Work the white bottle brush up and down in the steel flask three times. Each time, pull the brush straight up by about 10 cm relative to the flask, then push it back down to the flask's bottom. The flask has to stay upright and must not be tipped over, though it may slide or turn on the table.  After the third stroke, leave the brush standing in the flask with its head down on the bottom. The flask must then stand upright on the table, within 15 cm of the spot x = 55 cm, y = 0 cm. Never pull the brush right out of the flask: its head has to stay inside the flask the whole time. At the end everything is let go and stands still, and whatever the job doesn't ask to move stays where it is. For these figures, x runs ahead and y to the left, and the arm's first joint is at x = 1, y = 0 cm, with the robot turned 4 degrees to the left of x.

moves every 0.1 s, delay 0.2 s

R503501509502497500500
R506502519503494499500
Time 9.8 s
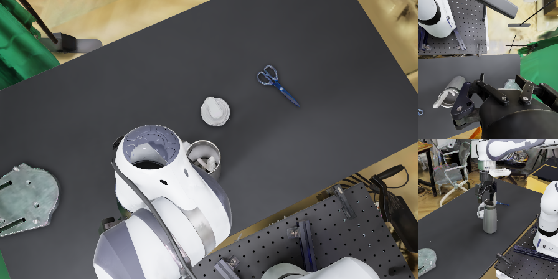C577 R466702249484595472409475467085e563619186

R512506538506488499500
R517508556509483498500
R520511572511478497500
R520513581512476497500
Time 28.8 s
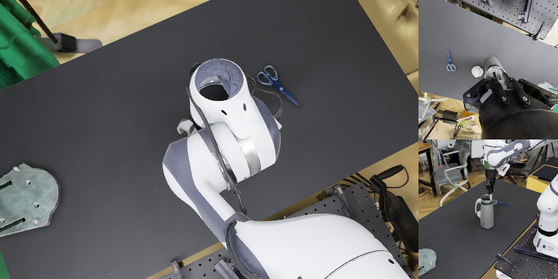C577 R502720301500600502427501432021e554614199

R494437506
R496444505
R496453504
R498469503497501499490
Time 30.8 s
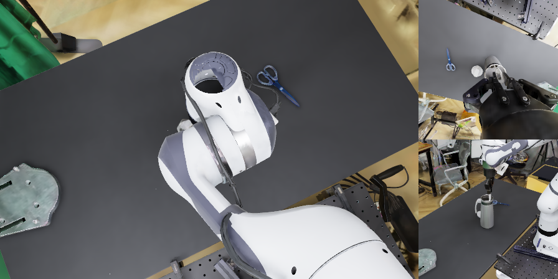C577 R501722303501600500427500431021e553614203

R497456503
R498442502
R499434500
R499441500
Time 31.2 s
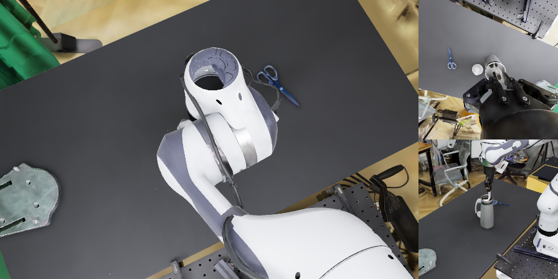C577 R500713304500600501427501431021e554614200

R500451500
R500468500
R500480501497501499490
R499497501497501499490
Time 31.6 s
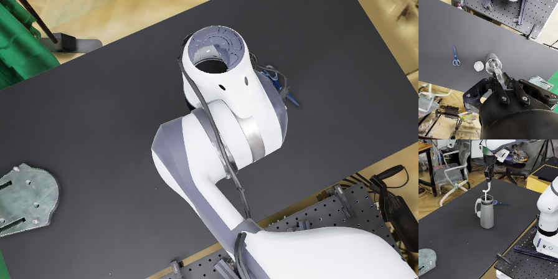C577 R500698303499600503428501431021e556615196

R499509502497501499490
R499526501497502499490
R499540502497502499490
R499541503
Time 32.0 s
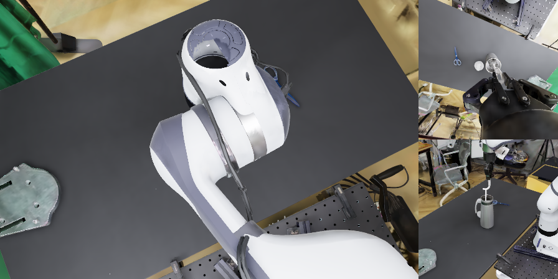C577 R500697303500600502428501431021e556615197

R498545504
R498547504
R498542504
R498540503
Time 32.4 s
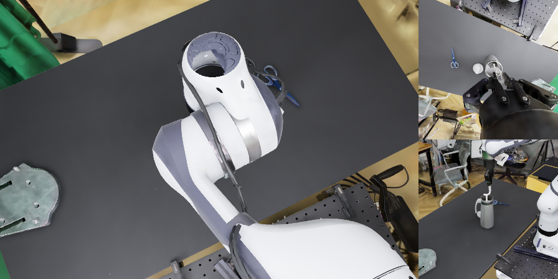C577 R501709303501600500427500431021e555614199

R497536504
R497528504
R497521504
R497505504
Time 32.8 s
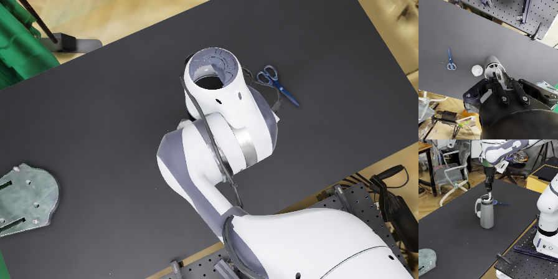C577 R501720303501600500427500431021e553614202

R497493504
R497473504
R497456504
R498442502
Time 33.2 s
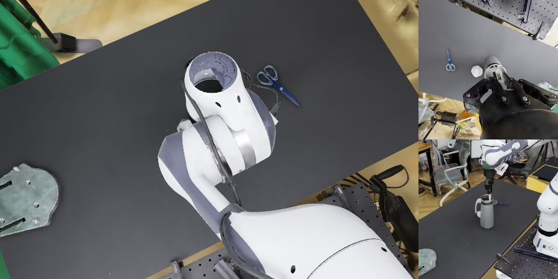C577 R501720303500600500427500431021e553614202

R499434500
R499441500
R500450500
R500467500
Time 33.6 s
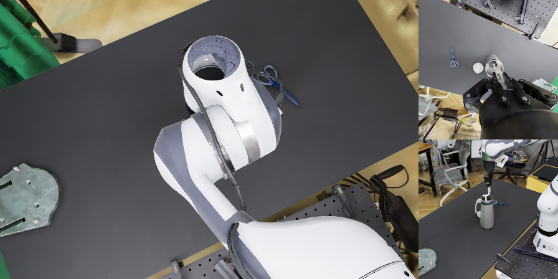C577 R500704304500600502427501431021e555615198

R500480501
R500498501
R500511501497501499490
R500527501497502499490
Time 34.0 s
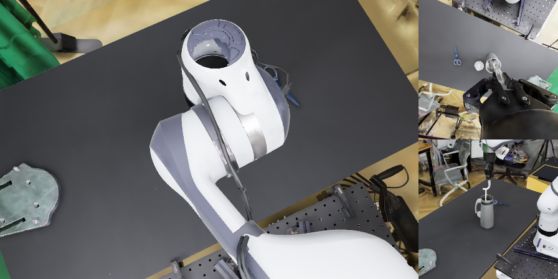C577 R500696303499600502428501431021e556615196

R499541502
R498545503
R498545504
R498540504
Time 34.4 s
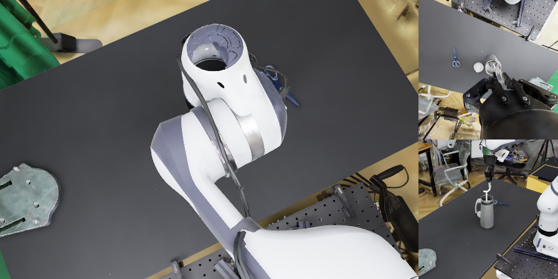C577 R501704303500600500428500431021e555615198

R498534504
R497528504
R497524504
R497517504
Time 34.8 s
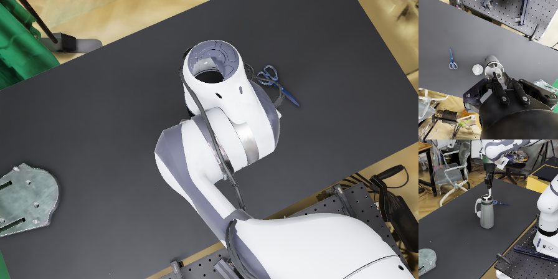C577 R501714303501600500427500431021e554614200

R497514504
R497513504
R497513504
R497514504
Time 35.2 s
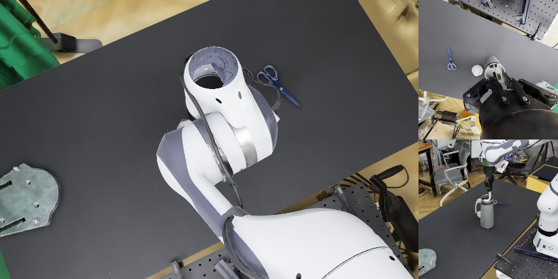C577 R501718303501600500427500431021e553614202

R497515504
R497514504
R497511504
R497508503
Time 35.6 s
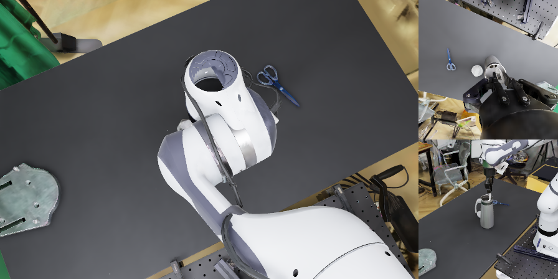C577 R501720303501600500427500431021e553614203

R497506504
R497505504
R497505504
R497505503
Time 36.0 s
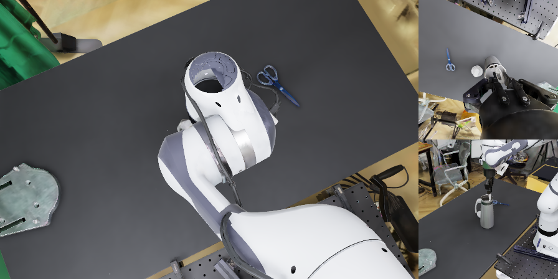C577 R501721303501600500427500431021e553614203

R497504503
R498503502
R498502501
hold
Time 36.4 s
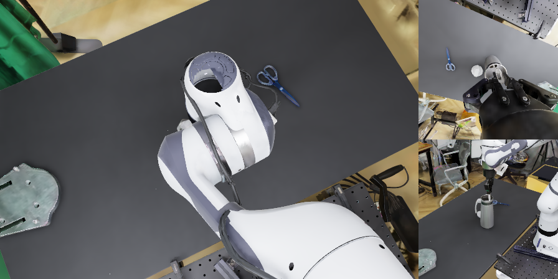C577 R500722303501600500427500432021e552614204

hold
hold
hold
R499500500500500501515
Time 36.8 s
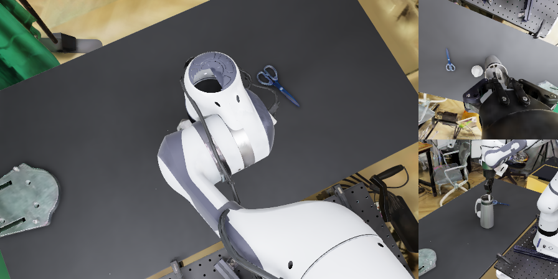C577 R500722304500600500426500432021e552614204

R499500500500499500515
R500500500500499500515
R501500500500499500514
R501499500500499500506
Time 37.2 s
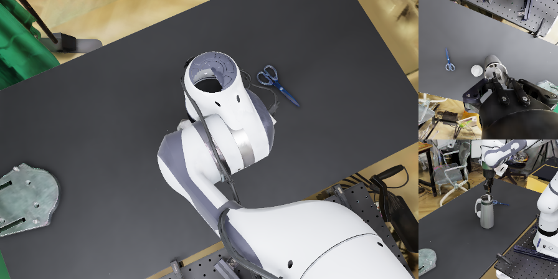C577 R500723304500600500426500432030e552614204

R501498500
R501498500
R501498500
R501498500
R501498500
R501498500
R501498500
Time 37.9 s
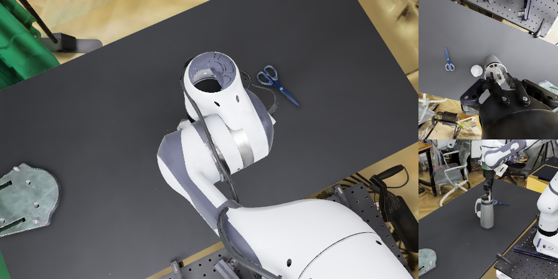C577 R500723304500600500427500432036e552614205

R501492500500500500517
R501486500500500500517
R501472499500500500533
R502460497499500499525
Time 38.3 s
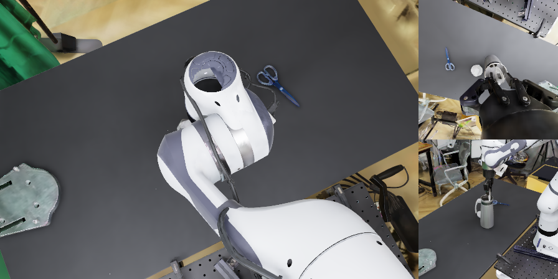C577 R500722304499600501427500432046e552614204

R503453495499500499530
R503451495499500499523
R503461495499500499514
R503471495498500499506
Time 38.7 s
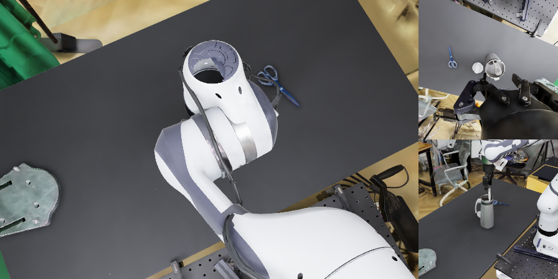C577 R499710305499600502427500432078e554614201

R504484495
R503493496497501498500
R503498496497501498500
R503500496497501498500
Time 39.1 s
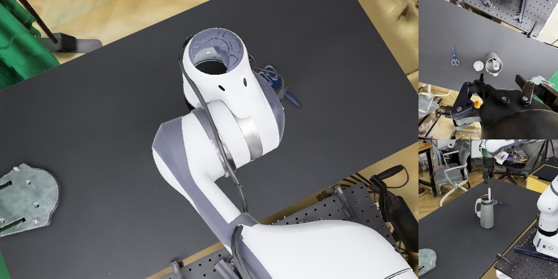C577 R499703305498600502427500432085e555615198

R502500496498501498500
R502500497
R502500498
hold
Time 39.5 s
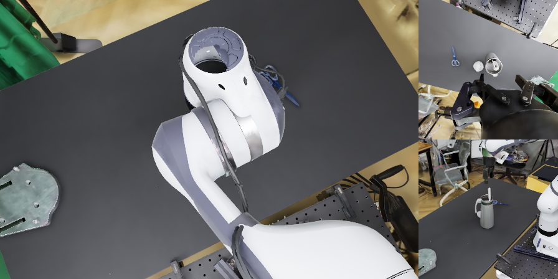C577 R500703304499600501427500432085e555615198

hold
hold
hold
hold
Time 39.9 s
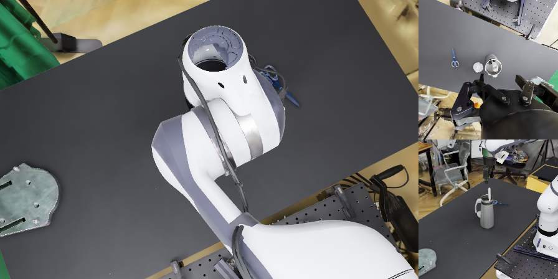C577 R500703303499600500427500432085e555615198

hold
hold
hold
hold
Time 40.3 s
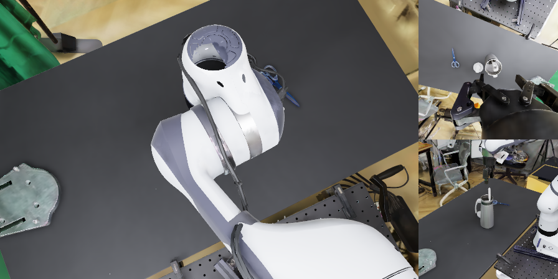C577 R500703304500600500426500432085e555615199

hold
hold
hold
hold
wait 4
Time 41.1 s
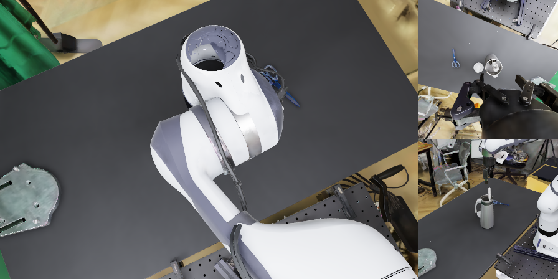C577 R500703304500600500426500432085e555615199

hold
hold
hold
hold
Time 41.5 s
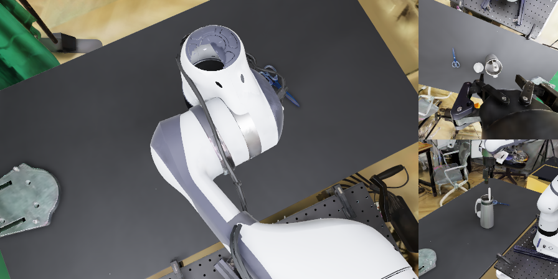C577 R500703304500600500426500432085e555615199

done
